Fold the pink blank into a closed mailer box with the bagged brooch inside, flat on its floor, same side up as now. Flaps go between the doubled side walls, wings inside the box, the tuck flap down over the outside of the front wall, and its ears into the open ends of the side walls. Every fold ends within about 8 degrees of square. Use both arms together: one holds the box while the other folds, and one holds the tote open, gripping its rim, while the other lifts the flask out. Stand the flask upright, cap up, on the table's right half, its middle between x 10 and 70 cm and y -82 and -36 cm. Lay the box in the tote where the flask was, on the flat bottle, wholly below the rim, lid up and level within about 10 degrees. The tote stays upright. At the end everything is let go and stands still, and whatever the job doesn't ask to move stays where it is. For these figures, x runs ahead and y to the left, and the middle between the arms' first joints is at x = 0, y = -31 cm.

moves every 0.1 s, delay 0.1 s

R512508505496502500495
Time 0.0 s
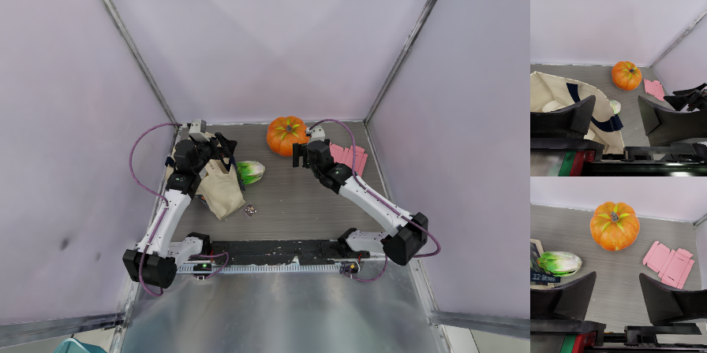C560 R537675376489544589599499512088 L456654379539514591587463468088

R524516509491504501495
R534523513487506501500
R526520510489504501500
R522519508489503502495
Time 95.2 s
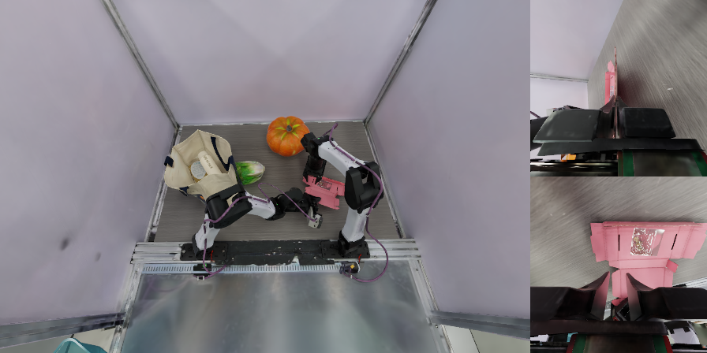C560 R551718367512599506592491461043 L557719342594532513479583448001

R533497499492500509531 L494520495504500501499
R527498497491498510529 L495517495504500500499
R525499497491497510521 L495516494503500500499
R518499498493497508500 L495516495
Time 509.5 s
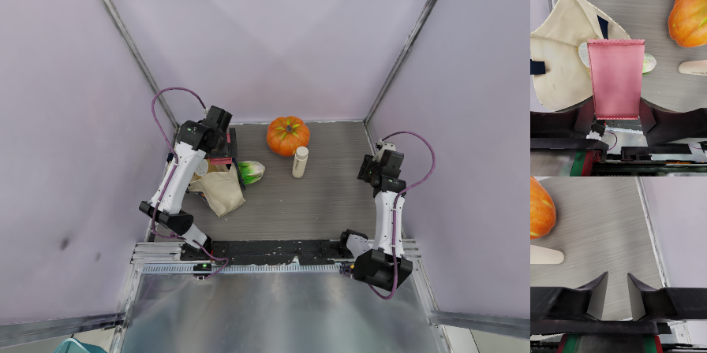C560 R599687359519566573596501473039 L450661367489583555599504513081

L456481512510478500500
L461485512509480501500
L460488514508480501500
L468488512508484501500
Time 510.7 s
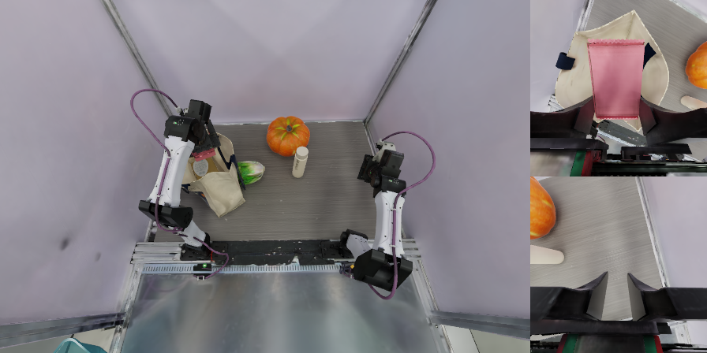C560 R599687359519566573596501473039 L432662374471581551589503545081

L481488509508490502500
L483488508507492502500
L485486507508493502500
L486485505508494502500
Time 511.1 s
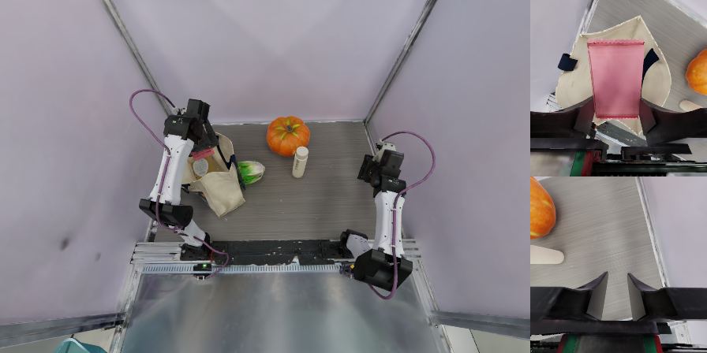C560 R599687359519566573596501473039 L430662375469581550587503549081

L487485505508494502500
L487485505508494502500
L487485504507494502500
L489486504507495502500
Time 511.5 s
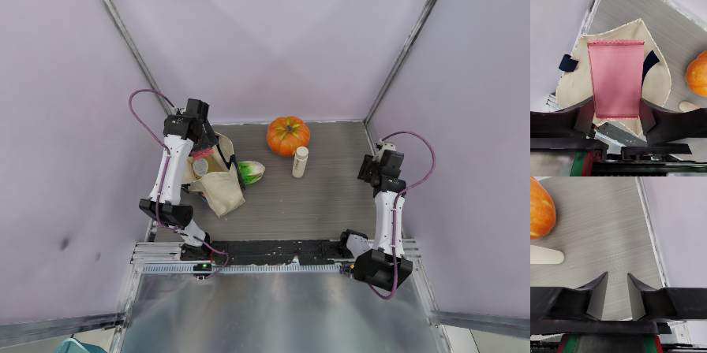C560 R599687359519566573596501473039 L429662375468580550587503550081

L493487502506496501500
L496490501505498501500
L498492499503499500500
L499495498
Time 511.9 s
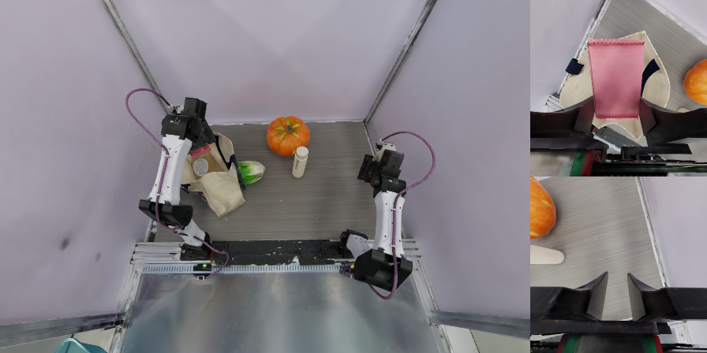C560 R599687359519566573596501473039 L427660377465578552584502554081

L500495498
L500497497
L501498498
L501500498
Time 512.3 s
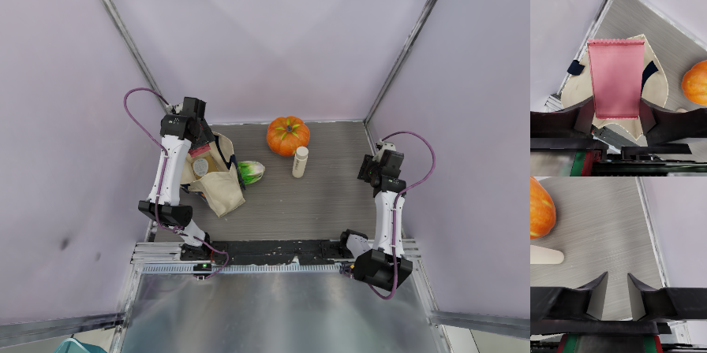C560 R599687359519566573596501473039 L426659377464577554584501554081

L501501498
L501502498
L501502498
L501502499
L501502499
L501503499
L501503499
L501503499
L501502499
L501502499
L499517500
L497532501498501499500
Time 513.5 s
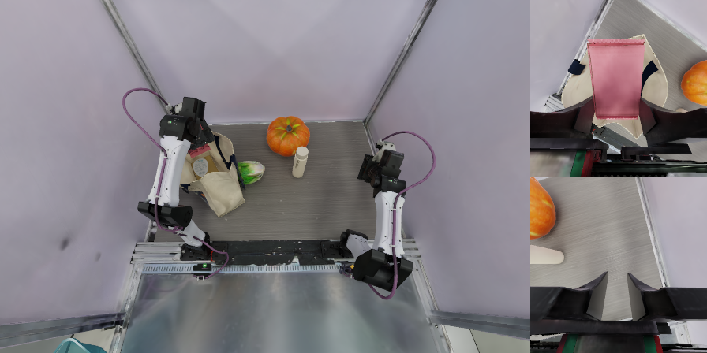C560 R599687359519566573596501473039 L426658376465576554584501554081

L497536502
L497536509500501498500
L499535515503501497500
L500532515503501497500
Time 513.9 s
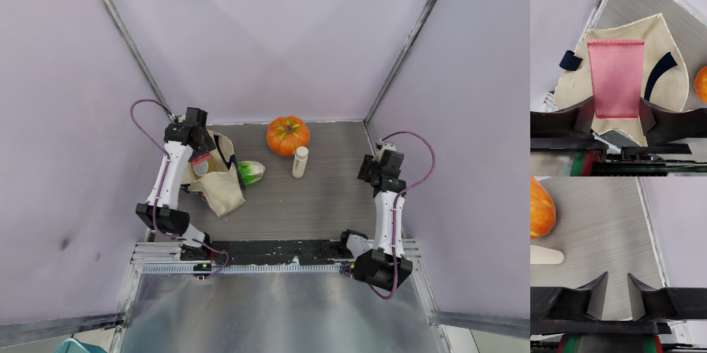C560 R599687359519566573596501473039 L425670374464580549584504555081

L500535515502502497500
L500535517503502498500
L500532515503502498500
L500535515503503498500
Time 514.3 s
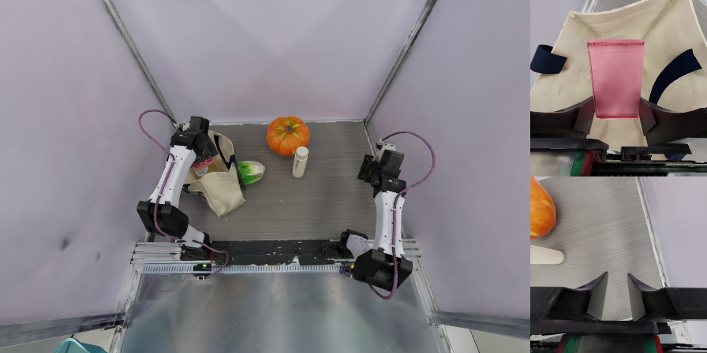C560 R599687359519566573596501473039 L424683375465581546583504556081

L500535517504503498500
L499532516503503499500
L499534517503503499500
L499535518504503499500
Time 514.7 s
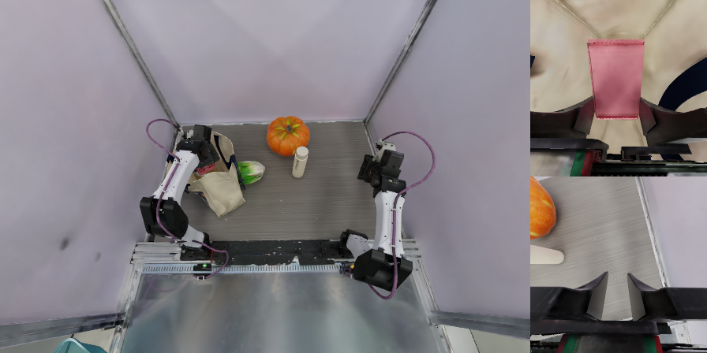C560 R599687359519566573596501473039 L424694377466582546583503555081

L499537516502502499500
L499537512
L499531512500502498500
L499531509499503498500
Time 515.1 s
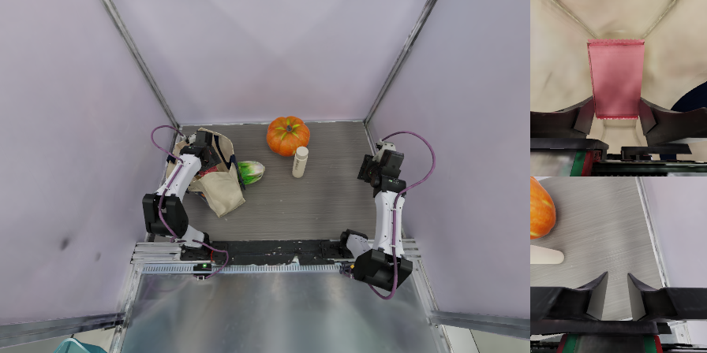C560 R599687359519566573596501473039 L423703379467582547583502556081

L499524508498503499500
L500522506498503499500
L501520505498503499500
L500521503498503499500
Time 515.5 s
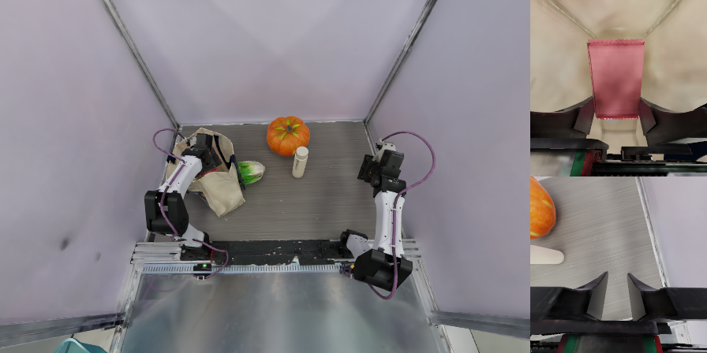C560 R599687359519566573596501473039 L423707380468582547583500556081

L500523502497502500500
L500521502497502500500
L500520502497502500500
L499520501497502500500
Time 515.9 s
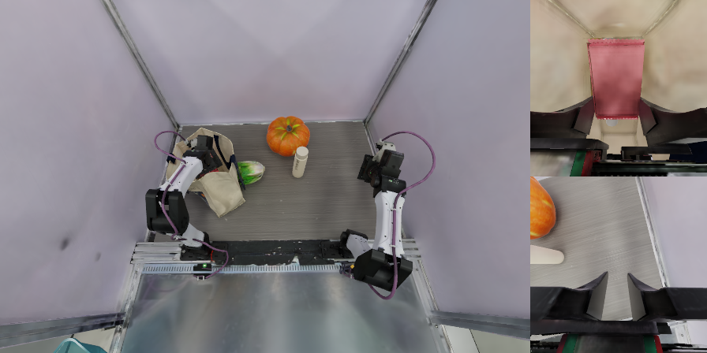C560 R599687359519566573596501473039 L423710380469583547583500555081

L499520501497502499500
L499518501497502500500
L499515501497502500500
L500513501498503500500
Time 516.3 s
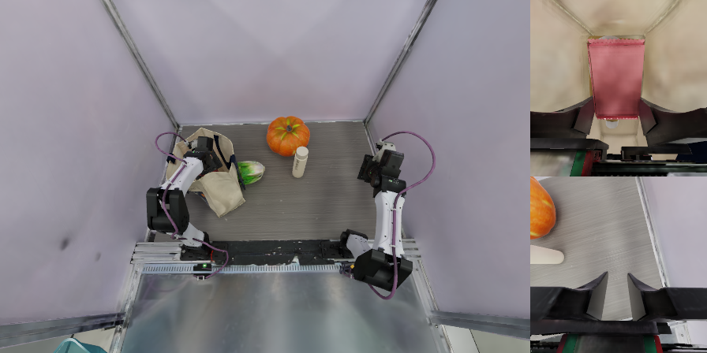C560 R599687359519566573596501473039 L423712380469583546583500556081

L500512501498502500500
L500512501498503500500
L500511501498502500500
L500511500497502500500
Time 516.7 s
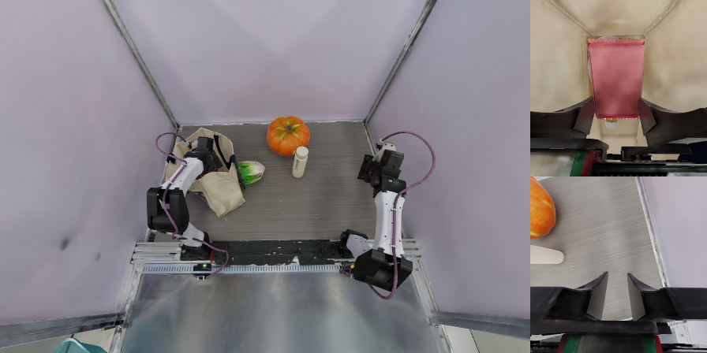C560 R599687359519566573596501473039 L423713380469583546583500555081

L500508500
L500503500
hold
hold
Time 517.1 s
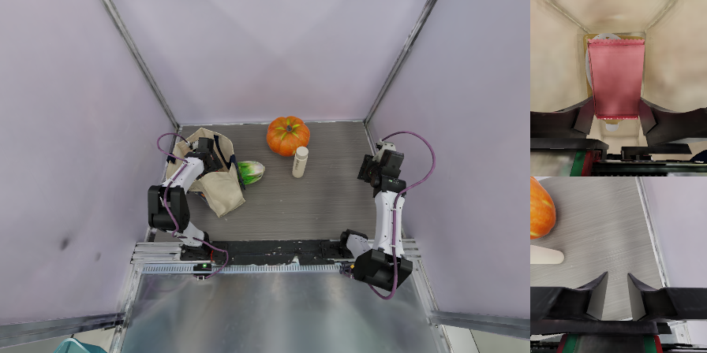C560 R599687359519566573596501473039 L423715380470584545584501554081

L500503500
L500505500
L500505500
L500505500
L499505499
L499505499
L499505499
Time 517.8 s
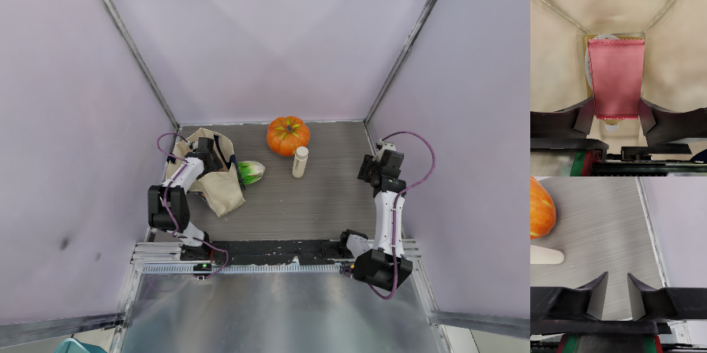C560 R599687359519566573596501473039 L423715380470584546585501553081

L499505498
L500505498
L500504498
L499504497
